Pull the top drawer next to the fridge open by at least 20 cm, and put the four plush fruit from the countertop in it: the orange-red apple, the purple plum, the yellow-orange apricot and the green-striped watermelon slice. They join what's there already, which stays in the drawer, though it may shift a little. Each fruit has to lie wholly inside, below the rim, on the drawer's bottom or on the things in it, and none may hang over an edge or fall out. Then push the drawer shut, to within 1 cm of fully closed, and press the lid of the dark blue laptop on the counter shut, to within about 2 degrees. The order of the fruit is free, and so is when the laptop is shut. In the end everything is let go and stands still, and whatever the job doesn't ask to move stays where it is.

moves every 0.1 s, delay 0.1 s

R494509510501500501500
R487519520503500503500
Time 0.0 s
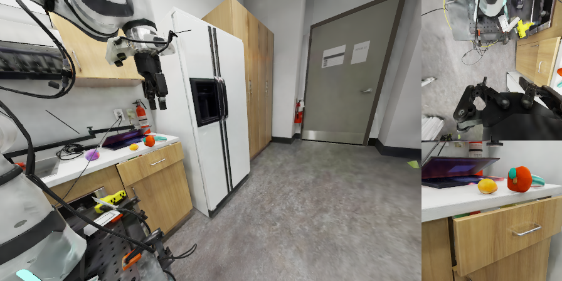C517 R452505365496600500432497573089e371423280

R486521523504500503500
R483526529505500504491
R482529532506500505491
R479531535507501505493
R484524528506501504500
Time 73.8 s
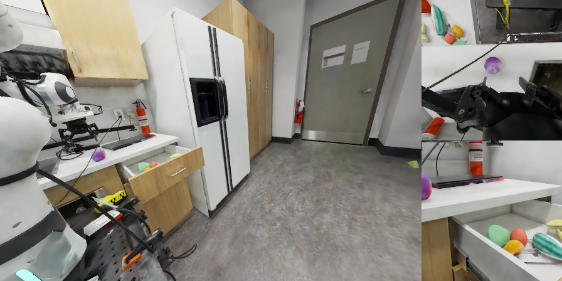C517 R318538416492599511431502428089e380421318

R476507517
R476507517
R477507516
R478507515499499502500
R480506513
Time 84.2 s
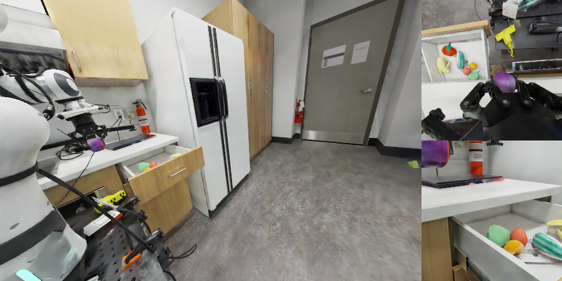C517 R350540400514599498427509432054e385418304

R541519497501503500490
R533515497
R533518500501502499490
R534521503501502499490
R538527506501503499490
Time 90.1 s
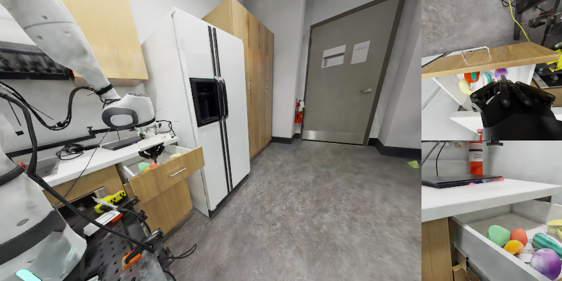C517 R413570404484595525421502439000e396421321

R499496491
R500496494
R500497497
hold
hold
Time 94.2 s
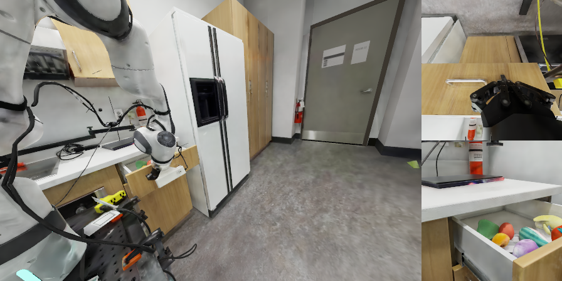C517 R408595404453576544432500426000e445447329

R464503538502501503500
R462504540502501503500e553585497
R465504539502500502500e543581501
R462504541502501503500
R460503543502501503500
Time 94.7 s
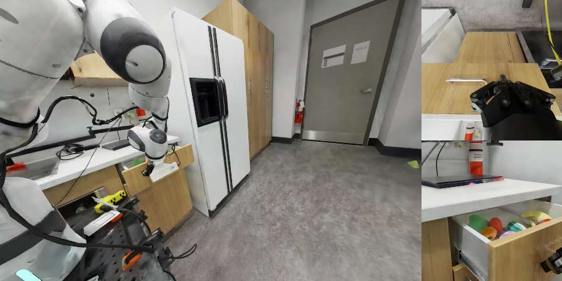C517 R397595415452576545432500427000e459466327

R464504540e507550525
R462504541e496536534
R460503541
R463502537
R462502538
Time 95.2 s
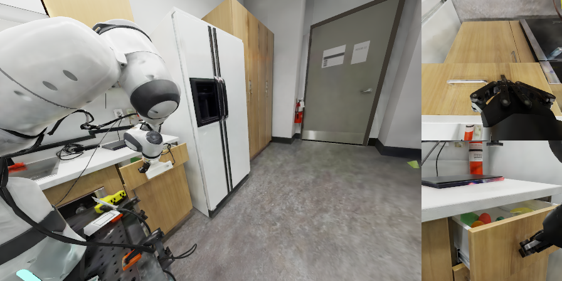C517 R385595427450573546432500427000e461481335

R462502539e475508545
R464502537e474505542
R468502534
R473502530
R478503525
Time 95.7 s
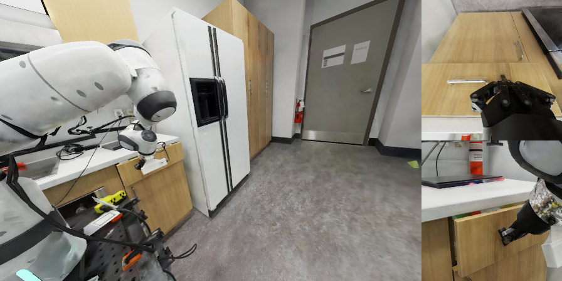C517 R374595437450573546432499427000e455483346

R482503522
R487504517
R489504515
R491504514e486498515
R491504514e485496515
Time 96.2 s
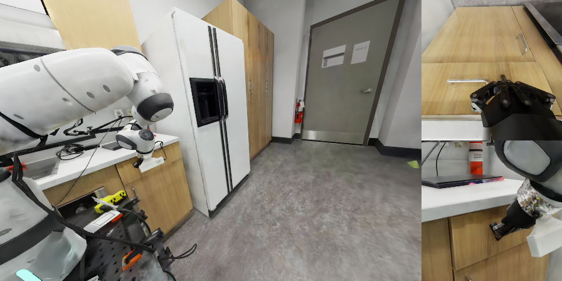C517 R368594442449573546432499427000e451484352

R490504514
R489503513
R490503512
R491502511
R491501510
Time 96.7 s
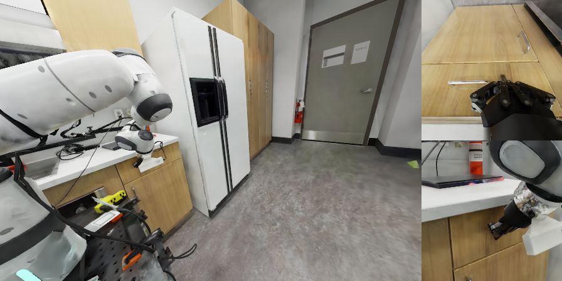C517 R367595444450574546431499427000e450484353

R491501510
R490500510
R490500510
R491500510
R491500510
R490500510
R501499500
R512498489
R514498487
R523493477500500499529
R528488469500499499529
R528484466500498498527
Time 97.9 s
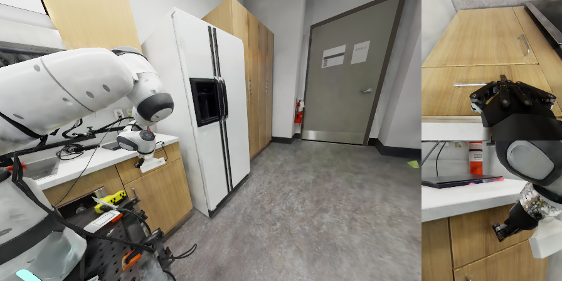C517 R373595441451574547430498429012e452482349

R530472462501497498540
R531461459501496497540
R526454461500496497540e488418457
R521451463499496496540
R512466469497497495539
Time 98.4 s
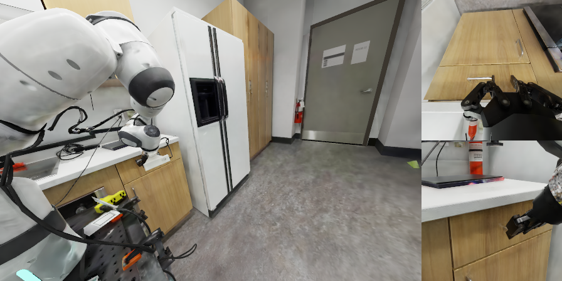C517 R384583433449570550430499429058e457471336

R505481475496497495530
R499494480496497495521
R497500486496498496512
R498501489497498497500
R498501492498499498500
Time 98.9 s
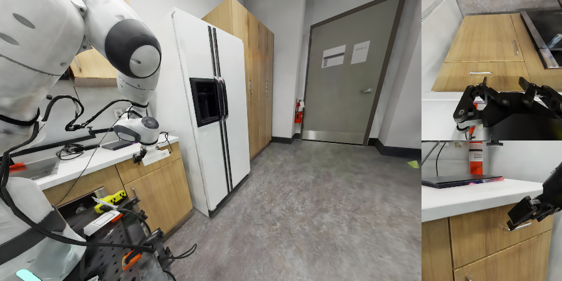C517 R386578428450572548431500428089e453458330

R499501494498499498500
R500501496e492490502
hold
hold
hold
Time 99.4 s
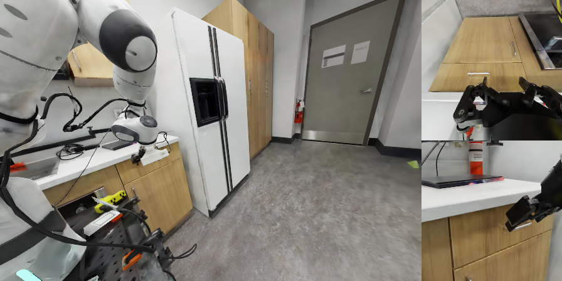C517 R385578427451574546432500427089e451455330

hold
hold
hold
R500500502
R500499503
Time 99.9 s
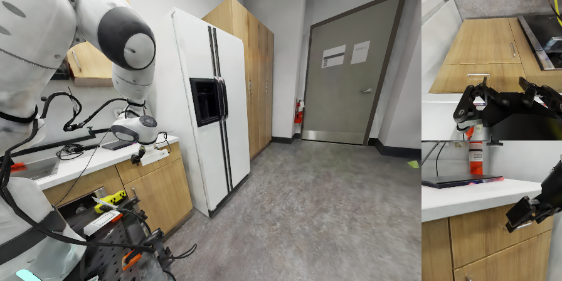C517 R386578426451574546431499428089e451455331

R500499503
R500499504
R500499503
R500499503
R499500502
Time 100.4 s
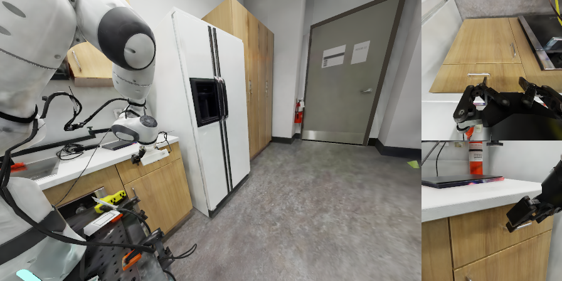C517 R386578426451574546431500427089e451455331

hold
hold
hold
hold
hold
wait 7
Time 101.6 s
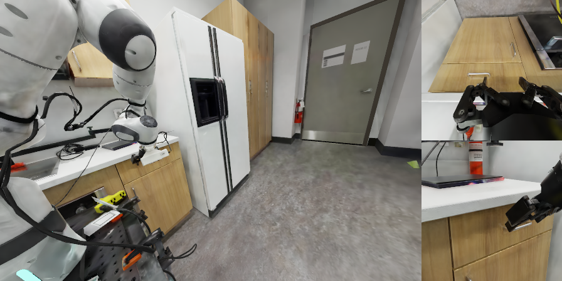C517 R385578427451574546431499427089e451455331

hold
hold
hold
hold
hold
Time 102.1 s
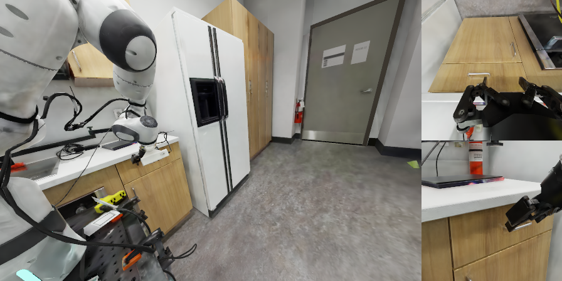C517 R385578427451574546431499427089e451455331

done
